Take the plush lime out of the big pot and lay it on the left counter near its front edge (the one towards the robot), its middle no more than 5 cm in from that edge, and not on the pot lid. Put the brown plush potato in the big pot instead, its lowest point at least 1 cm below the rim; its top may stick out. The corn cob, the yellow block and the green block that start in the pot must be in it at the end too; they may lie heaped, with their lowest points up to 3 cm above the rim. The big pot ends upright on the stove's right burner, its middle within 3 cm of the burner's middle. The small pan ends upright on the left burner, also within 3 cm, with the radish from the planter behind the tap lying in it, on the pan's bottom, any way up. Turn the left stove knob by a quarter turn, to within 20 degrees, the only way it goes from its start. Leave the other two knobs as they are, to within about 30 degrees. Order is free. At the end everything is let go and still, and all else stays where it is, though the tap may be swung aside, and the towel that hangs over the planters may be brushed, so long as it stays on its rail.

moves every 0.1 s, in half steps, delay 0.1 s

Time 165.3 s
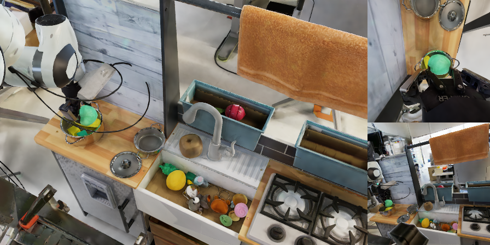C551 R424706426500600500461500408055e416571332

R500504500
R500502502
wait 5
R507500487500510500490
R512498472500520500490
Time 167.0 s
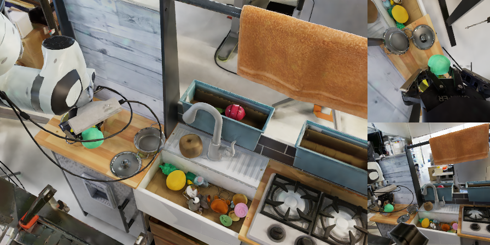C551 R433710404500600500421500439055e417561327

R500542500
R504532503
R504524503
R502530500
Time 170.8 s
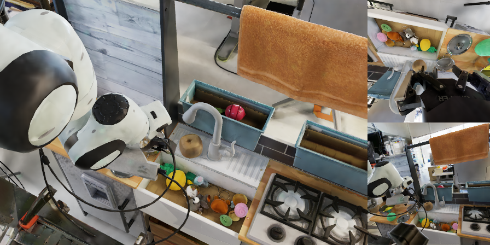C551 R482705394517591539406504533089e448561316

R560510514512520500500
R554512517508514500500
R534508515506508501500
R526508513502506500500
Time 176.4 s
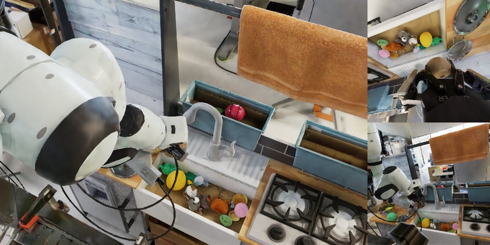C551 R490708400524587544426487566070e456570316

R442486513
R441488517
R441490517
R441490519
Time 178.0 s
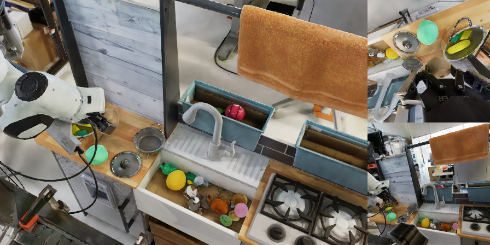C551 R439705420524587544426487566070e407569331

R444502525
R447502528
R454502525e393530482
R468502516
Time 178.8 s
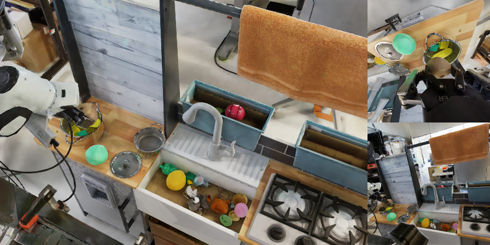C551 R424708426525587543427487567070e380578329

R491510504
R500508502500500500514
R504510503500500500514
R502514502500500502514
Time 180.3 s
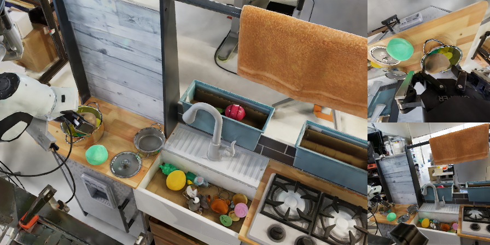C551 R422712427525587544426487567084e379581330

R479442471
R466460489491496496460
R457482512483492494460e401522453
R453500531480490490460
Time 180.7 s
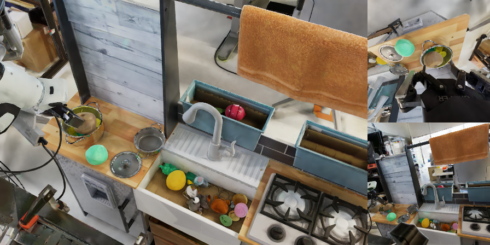C551 R414702425524589539424492564070e371575324

R464508527484492491460
R489506524489496496470
R483500523491496496481
R476504516493496494491
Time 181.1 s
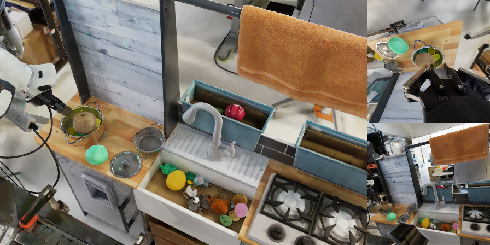C551 R408704430525591532420501560030e362582320

R483502515493496494500
R500500500500500500500
R500500500500500500500
R517498487
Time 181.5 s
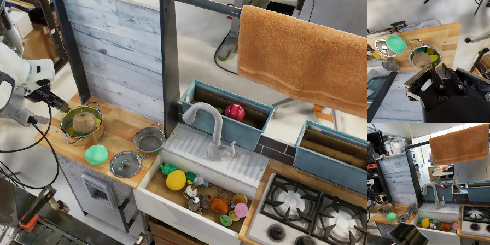C551 R409704431525592530419503559030e362583321

R510496490
R503496496
hold
hold
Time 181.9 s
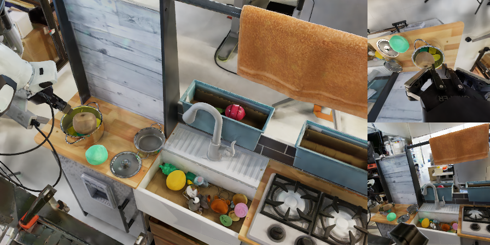C551 R410703430525592530419503559030e363581321

hold
Re521482508
Re543464517
Re563454523
Re565456521
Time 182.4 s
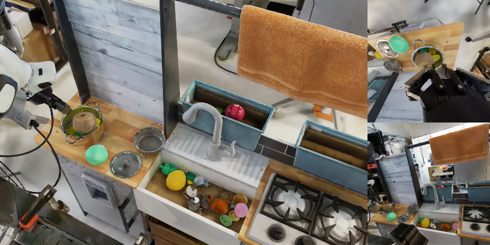C551 R410703430526592530419503559030e367578322

R493502503e562462519
R487500503
R493492505503502505500
R493492503
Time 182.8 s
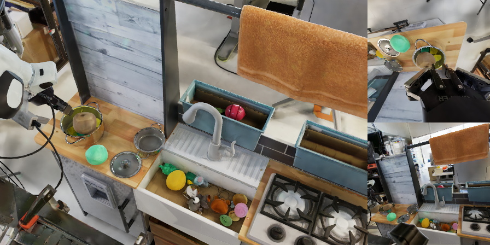C551 R411704429527592530419505558030e374574325

R492498500
hold
hold
R496498501
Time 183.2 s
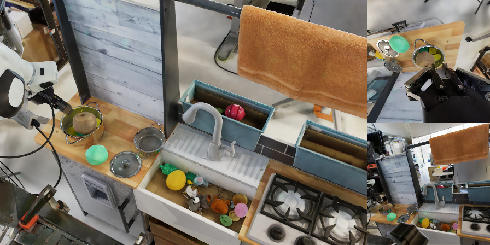C551 R410704430525592530419503559030e376572326

hold
hold
hold
hold
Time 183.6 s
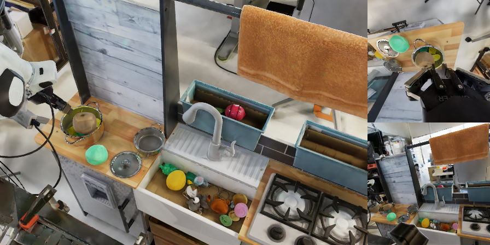C551 R410703430525592530419503559030e377572326

hold
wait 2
R492502498498492498500
R484504499498482498500
R474506499496472497500
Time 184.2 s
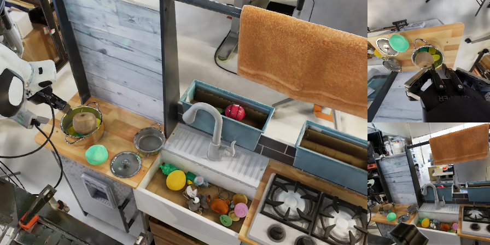C551 R408704430525592531415505553030e378571326

R474508499495466497500
R479518502495468497500
R482528507496472497500
R495542513498484498500
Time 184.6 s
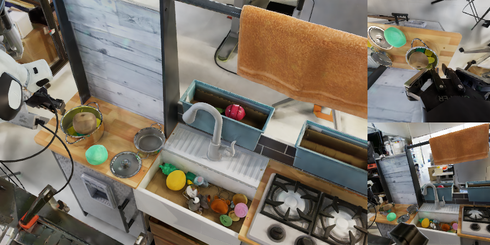C551 R403707430519592533405509531030e381573328

R506548520
R510546520
R507538518
R505528515
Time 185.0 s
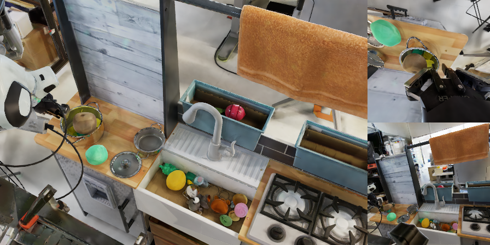C551 R404716433519592533405509529030e383580331

R504524511
R504520509500500500470
R503516507500500500470
R501508504500500500473
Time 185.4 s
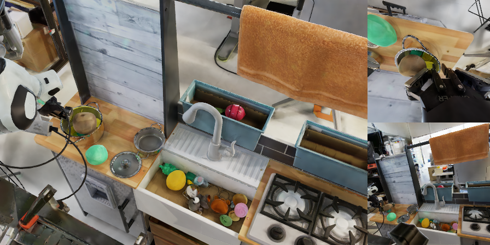C551 R405720434519592533405509529017e384584332

R500504502500500500484
R500502502500500500492
R500502502500500500492
R500494500500500500492
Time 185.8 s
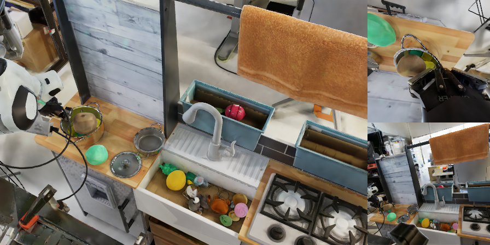C551 R405720434519592533405509529009e384583332

R500486498
R502466492
R504450489
R505436485
R506432483
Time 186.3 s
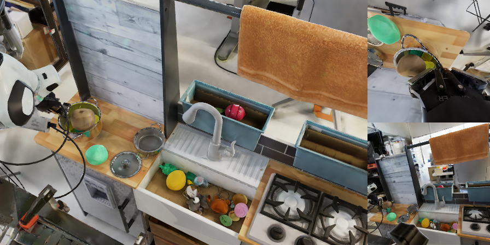C551 R405711433518592534405508530009e384576330

R506440481
R505448485
R506474491
R503492496
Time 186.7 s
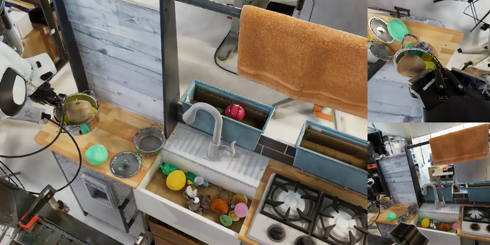C551 R406701431518592534405508530009e384568327

hold
hold
hold
hold
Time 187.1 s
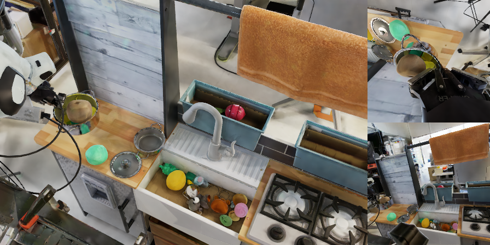C551 R406701431519592534405509529009e384567326

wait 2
R511500494
R523500486500502500492
R542498474
R551496468500502500492
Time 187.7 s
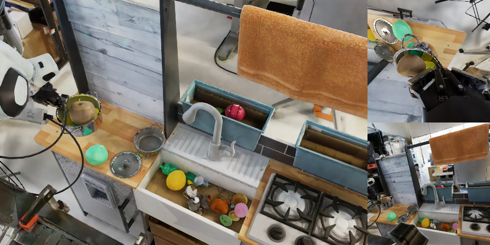C551 R410701429520592533405509530009e385566326

R557496463500504502492
R554498464
R554498464500502502492
R557498463
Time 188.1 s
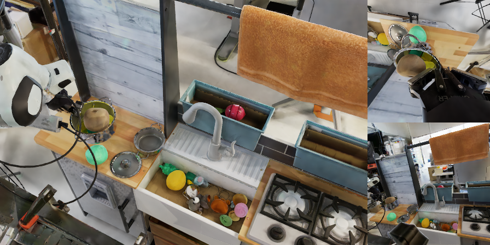C551 R424701421521592532406509534009e392562326

R554498464502502500492
R554496464
R555498462500502500492
R556496465
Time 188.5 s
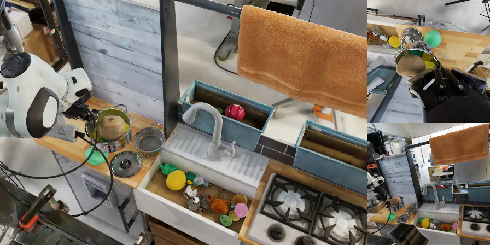C551 R437701413522592532407510536009e400559326

R556496466500502502492
R554498466
R556498465502502500492
R556496466
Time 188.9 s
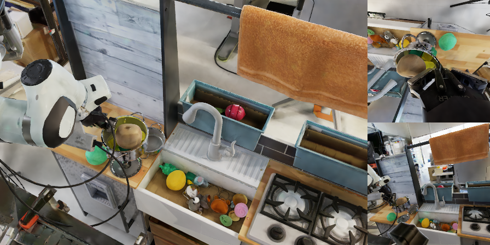C551 R448700407522592531408509538008e408556325

R554498466500502500492
R553496468
R555496468502502502492
R555498468
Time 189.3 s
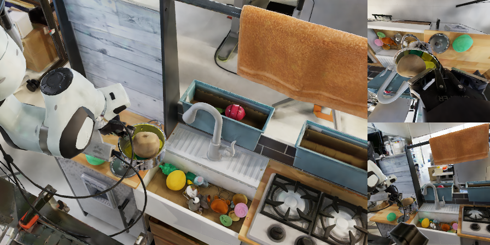C551 R462700399523592531409509540008e419555323

R558498467
R557496471500502500492
R553496472
R553498472
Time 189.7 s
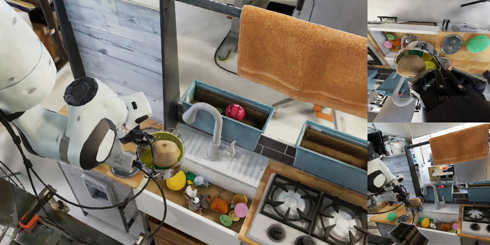C551 R475700392524592530410510542008e429554320

R557498469502502502492
R561496470
R557496473
R554498474502500500492
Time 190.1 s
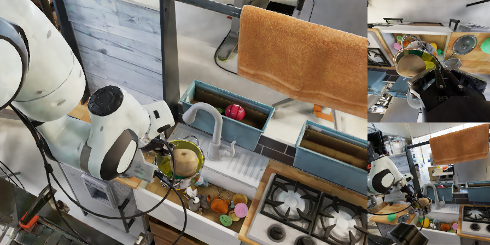C551 R488700385523593530410509543008e439553316

R559498473502502500492
R558498475
R560500477500500500492
R560500477500502500492
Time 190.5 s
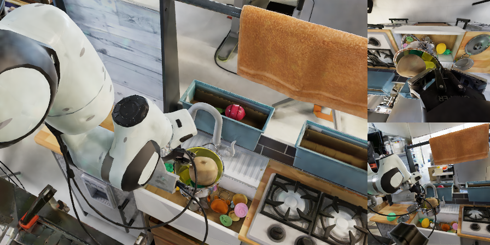C551 R500700379524592530411509545008e447554311

R560500477
R559500479
R564500478502502502492
R565500483
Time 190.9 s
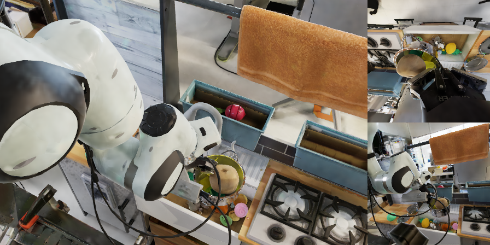C551 R513700373525592529412509547008e455555306

R560500484
R560500484500502500492
R564500485
R564500488
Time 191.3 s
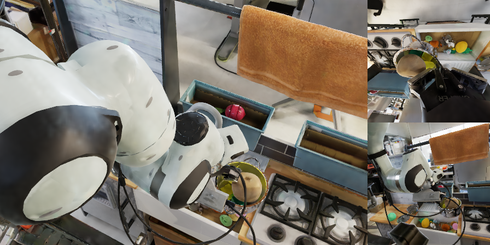C551 R529701368526593528413509549008e465559299

R566502489502500500492
R566502485
R564502488502502500492
R565500491
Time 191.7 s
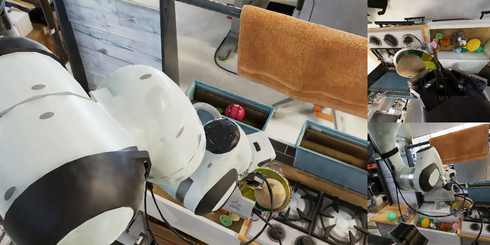C551 R541701365526592528414509550008e471563294

R568498489
R568500487500502500492
R566500489
R565500493
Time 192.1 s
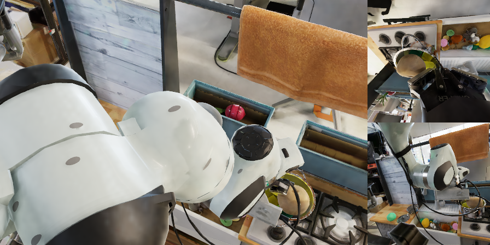C551 R557702361527592527415509551008e477569289

R567500491502502502492
R571500484
R568500487
R567500491502502500492
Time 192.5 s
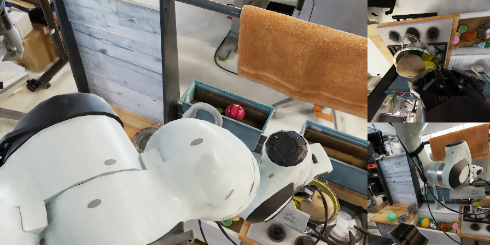C551 R569702357526593527415509553008e481575286

R569500490
R569498490
R568500489502502500492
R563502490
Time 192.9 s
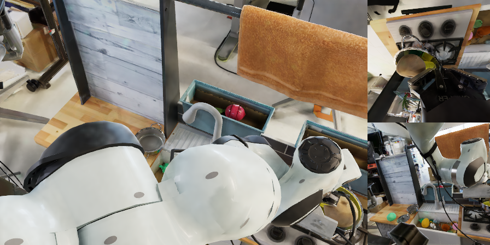C551 R583703354527593527416509554008e484584284

R541502498
R528512502
R522518500
R524522501
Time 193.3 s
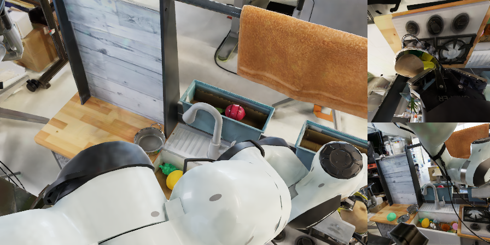C551 R591705353527593527417508554008e486592283

R520516502
R513504505
R510504502500500500518
R508508502500500500518
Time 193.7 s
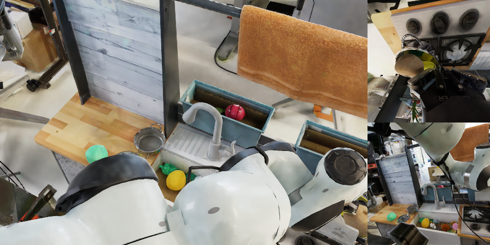C551 R594709352527593527417508555009e486599284

R505510503500500498518
R504512503500500498508
R506510501
R506508499
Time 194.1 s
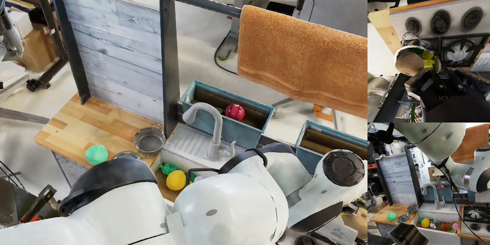C551 R595712353527593526417509554027e486602285

R504502499
hold
R502496500
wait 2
R495480495
R490462490
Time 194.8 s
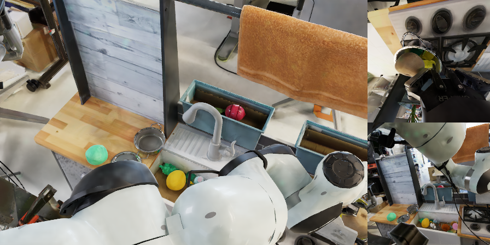C551 R595712353528592527417509554027e486600284

R475444481499508504500
R464442474498514508500
R454472476496522511523
R451498480495530513523
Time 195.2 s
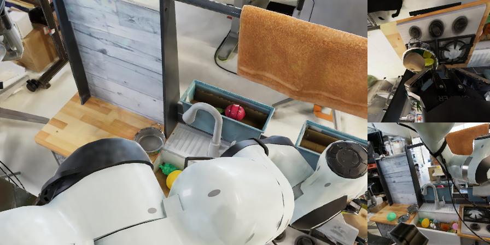C551 R589701348525594523422505563029e485587284

R454520485493534515520
R455516489493534515511
R458510485493532515500
R458510483493532515500
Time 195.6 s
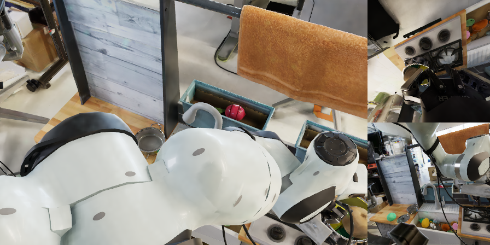C551 R580705345518598513440501580050e482581288

R457514483493534515500
R456514485493534515500
R456514485493532515500
R457518483493532515500
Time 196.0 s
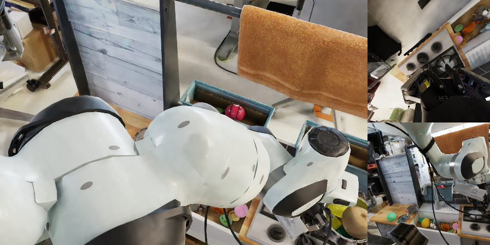C551 R572707342510599505460499591050e479579292

R460534484495530515500
R464544488496526511500
R481534494497516505500
R492528498498506502500
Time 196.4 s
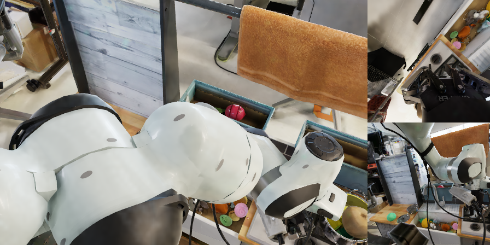C551 R563715339500600500480500598050e479581294

R498526502
R496534497
R500528500
R500516502500502500500
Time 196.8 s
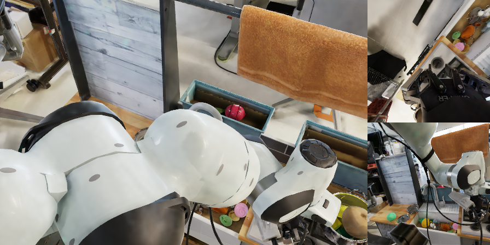C551 R562721338500600500481500598050e479584295

R500512502
R500516502
R500518502
R500516502
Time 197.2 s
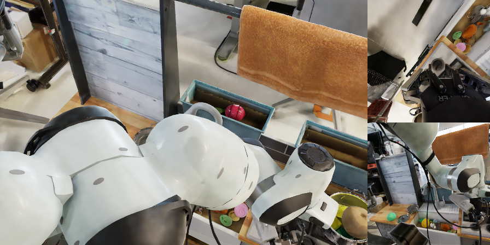C551 R562724339499600500481500598050e479586296

R500514500
R500508500
R502504500
hold
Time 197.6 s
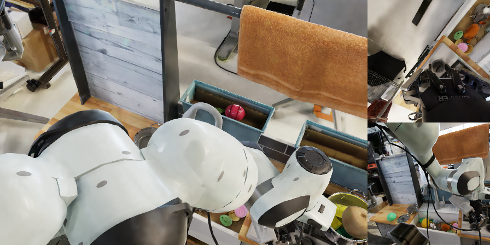C551 R562725339500600500482500598050e480588296

hold
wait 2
R502502502500500500460
R503504505500500500460
R502502502500500500460
